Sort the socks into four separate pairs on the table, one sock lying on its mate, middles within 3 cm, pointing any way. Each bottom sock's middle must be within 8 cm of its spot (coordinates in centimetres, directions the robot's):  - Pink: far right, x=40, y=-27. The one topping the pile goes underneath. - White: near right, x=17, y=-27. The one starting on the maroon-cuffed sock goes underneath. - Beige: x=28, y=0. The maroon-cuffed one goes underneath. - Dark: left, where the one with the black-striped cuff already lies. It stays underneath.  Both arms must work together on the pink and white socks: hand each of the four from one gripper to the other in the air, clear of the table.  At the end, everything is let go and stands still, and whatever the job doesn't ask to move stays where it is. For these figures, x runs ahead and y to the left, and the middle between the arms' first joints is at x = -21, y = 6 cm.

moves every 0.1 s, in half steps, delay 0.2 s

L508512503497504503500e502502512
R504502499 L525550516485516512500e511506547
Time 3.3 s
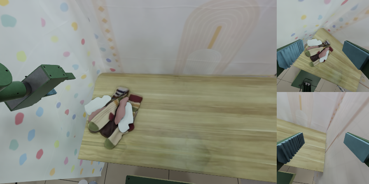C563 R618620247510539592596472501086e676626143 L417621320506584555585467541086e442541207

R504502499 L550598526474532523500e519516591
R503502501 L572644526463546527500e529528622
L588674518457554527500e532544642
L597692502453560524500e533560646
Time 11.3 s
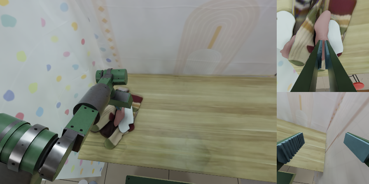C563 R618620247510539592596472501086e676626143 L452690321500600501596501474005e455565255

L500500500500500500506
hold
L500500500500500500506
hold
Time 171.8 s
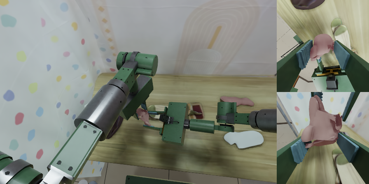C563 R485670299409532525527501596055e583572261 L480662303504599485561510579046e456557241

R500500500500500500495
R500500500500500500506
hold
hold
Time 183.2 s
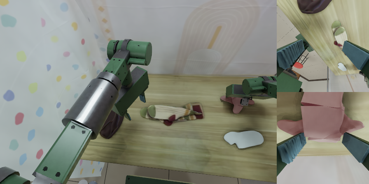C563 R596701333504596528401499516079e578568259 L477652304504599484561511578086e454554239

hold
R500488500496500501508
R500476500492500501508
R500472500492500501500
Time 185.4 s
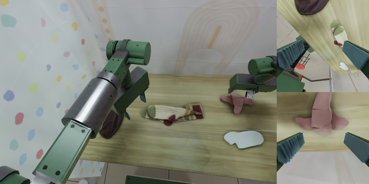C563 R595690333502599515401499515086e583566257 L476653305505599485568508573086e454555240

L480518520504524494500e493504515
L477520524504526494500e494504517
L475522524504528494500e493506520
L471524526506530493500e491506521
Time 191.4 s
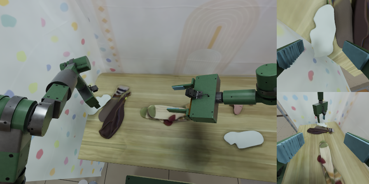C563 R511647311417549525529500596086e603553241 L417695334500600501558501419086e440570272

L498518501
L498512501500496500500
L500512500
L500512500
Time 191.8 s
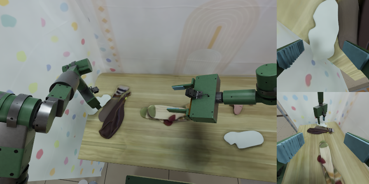C563 R511647311417549525529500596086e603553241 L416698334500600501561500421086e440572274

L500512500
L500510500
L500510500
L500510500
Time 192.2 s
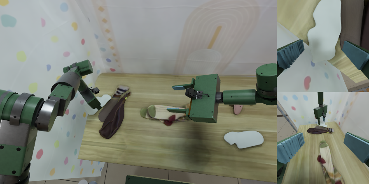C563 R511647311417549525529500596086e603553241 L416700334500600501561501421086e440573275

L500508500
L500506500
L500506500
L500508500
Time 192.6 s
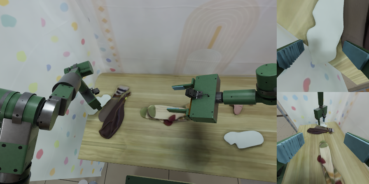C563 R511647311417549525529500596086e603553241 L416702334500600501562501421086e440574276

L500508500
L500506500
L500506500
L500506500
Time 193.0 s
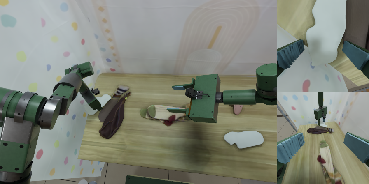C563 R511647311417549525529500596086e603553241 L415703334500600501562501421086e440575277

L500508500
L502508499
L502506499
L500502500500500500495e491498504
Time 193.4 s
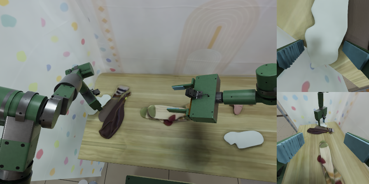C563 R511647311417549525529500596086e603553241 L415705334500600501562501421086e439576277

L500502500500500500495e490496502
L500500500500500500493
L500500500500500500493
L500500500500500500493
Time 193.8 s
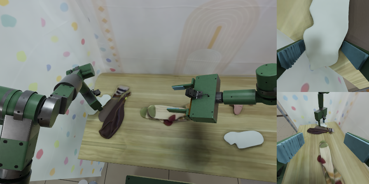C563 R511647311417549525529500596086e603553241 L416706334500600501562501421079e439576278

L500500500500500500493
L500500500500500500493
L500500500500500500493
L500500500500500500495
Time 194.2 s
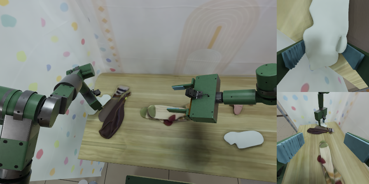C563 R511647311417549525529500596086e603553241 L416706334500600501562501421073e439576278

L500500500500500500506
hold
hold
hold
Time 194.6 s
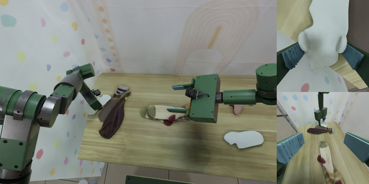C563 R511647311417549525529500596086e603553241 L416706334500600501562501421073e438575277

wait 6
L500488500
L500476500
L500470500
L500470500
L501470502
L501472502
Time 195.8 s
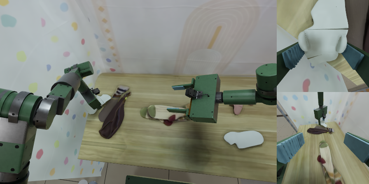C563 R511647311417549525529500596086e603553241 L416701334500600501562500421073e438573276

L500472500
L500476500
L498488501
hold
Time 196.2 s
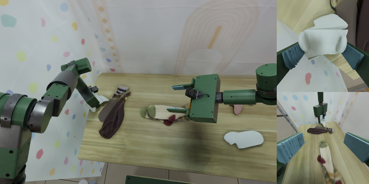C563 R511647311417549525529500596086e603553241 L416695334500600500562500421073e438571274

hold
hold
L543484505500512494500e505492490
L647442509501542480500e515472467
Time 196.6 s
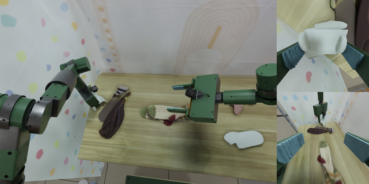C563 R511647311417549525529500596086e603553241 L416695334500600501562500421073e439569271

L758384499504576466500e527452436
L816332466508598459500e534442415
L689390469506560476500e522464445
L668388445507558480500e520468445
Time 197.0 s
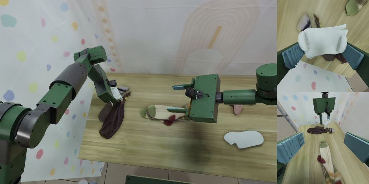C563 R511647311417549525529500596086e603553241 L462673332521598497516494401073e443563263

L694364414508574476500e520466435
L655384424509558479500e517472444
L556452466504522494500e508488476
L508490493
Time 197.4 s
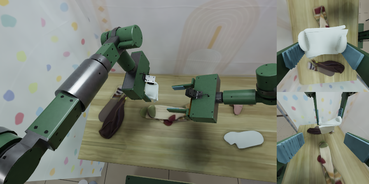C563 R511647311417549525529500596086e603553241 L497649318534594491472501404073e447556252

hold
hold
hold
hold
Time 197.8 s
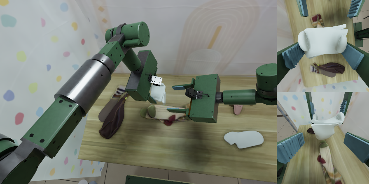C563 R511647311417549525529500596086e603553241 L497648318534594491471501404073e447555250

hold
R481512507e500514517
R446534520e501542549
R438538521e501550555
R467520510e501526530
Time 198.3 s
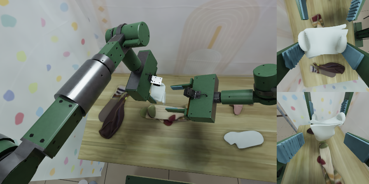C563 R506650313417549525529500596086e603556244 L497648318534594491471501404073e447555250

R493506503
R500500500
hold
hold
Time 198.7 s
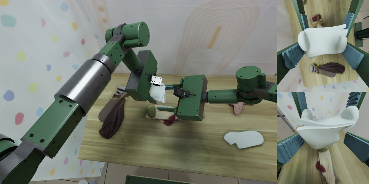C563 R502652314417549525529500596086e603560249 L497648318534594491471501404073e447555250

R500500500500500500495
R500500500500500500495
R500500500500500500493
R500500500500500500493
R500500500500500500493
R500500500500500500493
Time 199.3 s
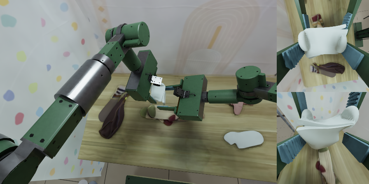C563 R502652314417549525529500596077e603560249 L497648318533594491471501404073e447555250

R500500500500500500494
hold
hold
hold
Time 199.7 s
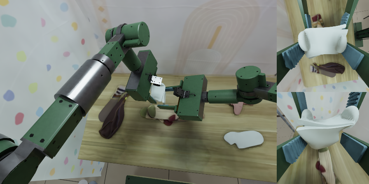C563 R502652314417549525529500596070e603560249 L497648318533594491471501404073e447555250

hold
R500500500500500500495
R500500500500500500495
R500500500500500500493
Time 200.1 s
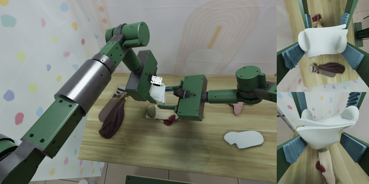C563 R502652314417549525529500596067e603560249 L497648318533594491471501404073e447555250

R500500500500500500493
R500500500500500500493
R500500500500500500493
R500500500500500500493
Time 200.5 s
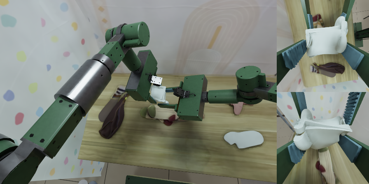C563 R502652315417549525529500596060e603560249 L497648318533594491471501404073e447555250

R500500500500500500495
R500500500500500500495
R500500500500500500506
hold
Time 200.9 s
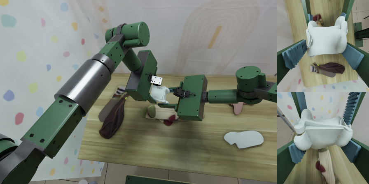C563 R502652315417549525529500596059e603560249 L497648318533594491471501404073e447555250

hold
hold
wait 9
L500502500500500500514
L500500500500500500513
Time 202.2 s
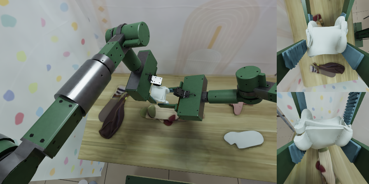C563 R502652315417549525529500596059e603560249 L497648318533594491471501404073e447555250

L500500500500500500506
hold
hold
hold
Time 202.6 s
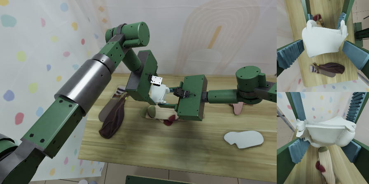C563 R502652315417549525529500596059e603560249 L497648318533594491471501404086e447555250

L500488500
L500476500
L501472502
L501470502
L500470500
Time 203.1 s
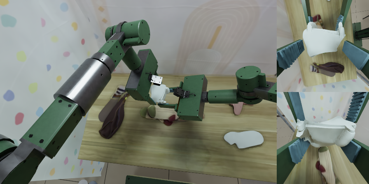C563 R502652315417549525529500596059e603560249 L498645317533594490471500404086e447555249

L500470500
L500484500
hold
hold
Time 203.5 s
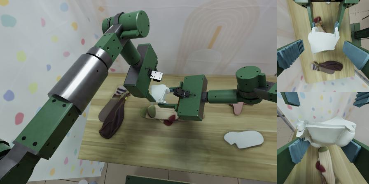C563 R502652315417549525529500596059e603560249 L498639318533594491471501404086e446554249

hold
R500504494499498498500e497498499
R500516478497494493500e487492494
R505534457496488484500e474484488
R513548439495484474500e461478483
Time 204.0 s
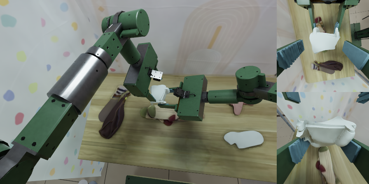C563 R502653313417551524528500596059e601559248 L498639318533594491471501404086e446554249

R526560428492482467500e451472478
R543568426491480459500e443470472
R562572427491480452500e437470470
R581570431494482449500e435470465
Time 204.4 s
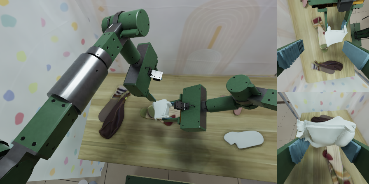C563 R508666299429570510516502599059e593554244 L498639318533594491471501404086e446554249

R598562442495486446500e434472461
R609548455496490444500e434476461
R611534467499492447500e439480463
R605520478501496452500e446484465
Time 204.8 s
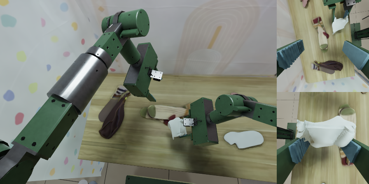C563 R527679286461592500506503600059e580549237 L498639318533594491471501404086e446554249

R591510487502498459500e455490472
R569502495503498469500e466494479
R540500498502500482500e480496486
R515500499502500493500e492498495
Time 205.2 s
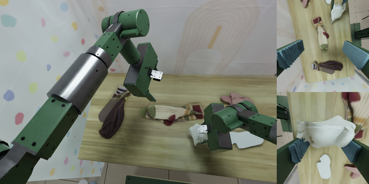C563 R546682283490600500505500600059e571547231 L498639318533594491471501404086e446554249

hold
hold
hold
hold
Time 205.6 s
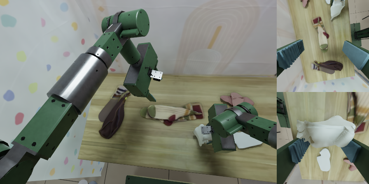C563 R549682282494600501505500600059e569546230 L498639318533594491471501404086e446554249

hold
R522506502e504502505
R579522506500500494500e512504515
R641536505500500489500e519508523
R673542493500502487500e523512528
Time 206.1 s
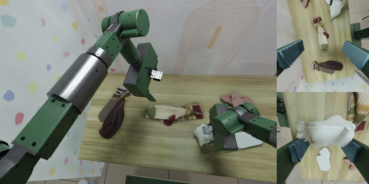C563 R555684283496600501504499600059e570547231 L498639318533594491471501404086e446554249

R663534484498504488500e523510526
R610522484498502490500e515508518
R544508492e505504509
R507502497
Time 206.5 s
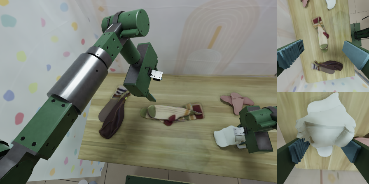C563 R587691281504600500505499600059e573548235 L498639318533594491471501404086e446554249

hold
hold
hold
R511506500499500498500
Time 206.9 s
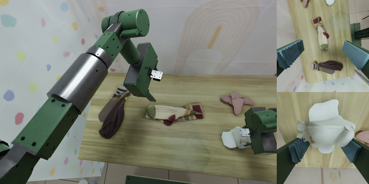C563 R588691281505600500505500600059e574549236 L498639318533594491471501404086e446554249

R522510500500500494500
R527512498499500492500
R527514498499500492500
R525514499499500492500
R525514497499500492500e502508512
